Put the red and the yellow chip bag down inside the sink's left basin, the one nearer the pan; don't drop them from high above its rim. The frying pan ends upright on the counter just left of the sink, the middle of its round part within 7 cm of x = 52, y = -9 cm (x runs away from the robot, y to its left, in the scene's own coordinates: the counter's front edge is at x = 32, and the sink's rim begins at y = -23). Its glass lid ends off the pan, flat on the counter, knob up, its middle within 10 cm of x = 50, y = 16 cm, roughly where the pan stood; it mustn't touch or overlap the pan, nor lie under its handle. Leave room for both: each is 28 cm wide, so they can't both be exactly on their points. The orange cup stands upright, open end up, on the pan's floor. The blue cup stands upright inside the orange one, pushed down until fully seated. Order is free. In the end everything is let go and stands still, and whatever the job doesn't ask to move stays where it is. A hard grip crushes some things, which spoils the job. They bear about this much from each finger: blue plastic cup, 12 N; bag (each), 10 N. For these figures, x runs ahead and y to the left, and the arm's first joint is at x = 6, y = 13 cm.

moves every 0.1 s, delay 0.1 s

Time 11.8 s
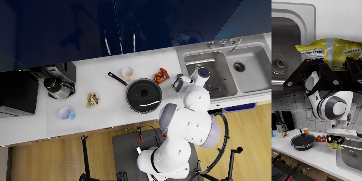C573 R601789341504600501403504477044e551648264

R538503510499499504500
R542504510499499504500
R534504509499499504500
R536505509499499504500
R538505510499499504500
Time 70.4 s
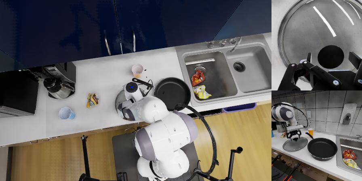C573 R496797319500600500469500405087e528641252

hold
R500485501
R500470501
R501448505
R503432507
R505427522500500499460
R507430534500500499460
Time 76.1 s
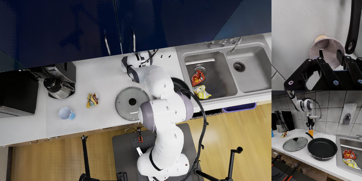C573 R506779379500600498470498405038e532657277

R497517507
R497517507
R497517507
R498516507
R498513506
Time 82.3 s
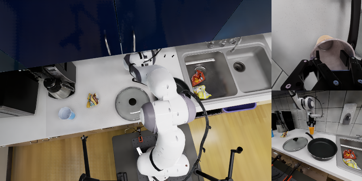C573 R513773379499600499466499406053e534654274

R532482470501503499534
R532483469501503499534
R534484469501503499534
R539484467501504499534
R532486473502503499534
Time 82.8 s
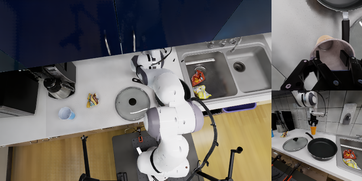C573 R524768372499600498463498407053e537649267

R534487472502504499534
R535487470502504499534
R539487468502504500534
R531489473502503500534
R533491472503503500534
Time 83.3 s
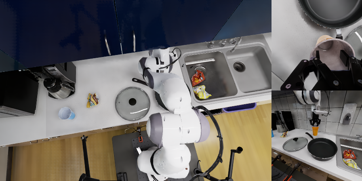C573 R538765364499600498458497409053e539644259

R534493470503504499534
R538494468503504499534
R530495474503504499534
R530498473504504500534
R530503471504504500534
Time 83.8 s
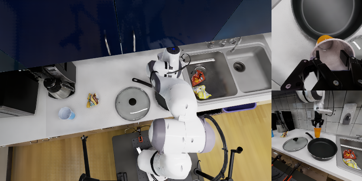C573 R549764356499600497455497411053e541642253

R534507468504504499534
R527505474504503499534
R525510474504503499534
R523514473504503499534
R525520470503503499534
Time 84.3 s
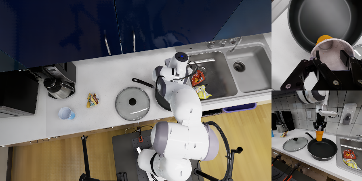C573 R560769347499600497451497413053e542640249

R525524470503503499534
R522523474503503499534
R518520479504503499534
R514517484504502499534
R510512489504501500534
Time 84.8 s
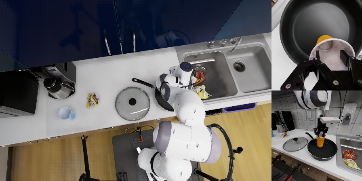C573 R567778338500600497448498415053e544640249

R508511493503501500534
R506510495503501499534
R506510497503501499534
R505511497503501499534
R506510498503501499534
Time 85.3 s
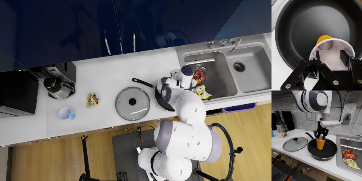C573 R569782336499600498447498415053e545641250

R506510498503501499534
R506509498503500499534
R505506498503500499534
R505503499503500499534
R504501499503501499484
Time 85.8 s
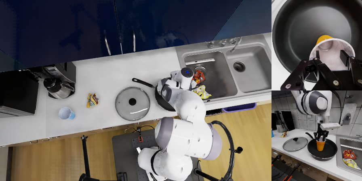C573 R569785335499600498447498415053e546641252

R504502498502501499484
R504502498502501499484
R504502498
R503502498
R501501498
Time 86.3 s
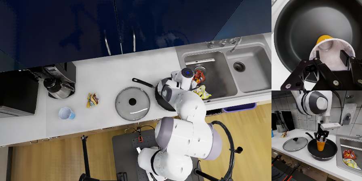C573 R570785335500600499447499415048e546641252

R499500499501499500494
R498498502
R498497502
R500500500
R500500500
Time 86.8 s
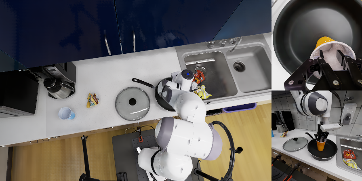C573 R571786335500600500447500415037e546641251

hold
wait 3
R500485500
R500470500
R490451498
R480437494
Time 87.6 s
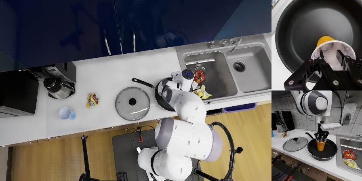C573 R571782336500600501447501415037e544640248

R466447490498501500500
R456462486
R450480483497502499500
R461492483497502499500
R462496483497503498500
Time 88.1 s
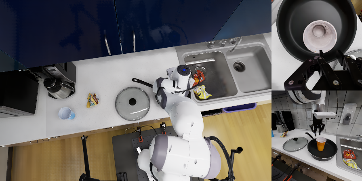C573 R559769334500600502449501414037e540637237

R462497484497503498500
R457496484497503498500
R466495486498503498500
R464494486498503498500
R463493486498503497500
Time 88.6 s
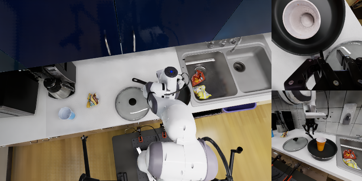C573 R543770330500600500449500414037e536636234

R458493485498503497500
R466493487498503498500
R465494486498503498500
R464494485498503498500
R458494484498503497500
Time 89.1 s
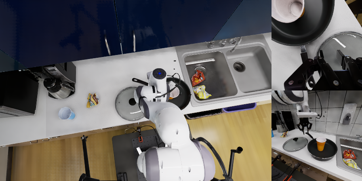C573 R530770328501600500449500414037e534636231

R466494486498503497500
R464493486498503497500
R463493486498503498500
R459494485498503498500
R467494487498503498500
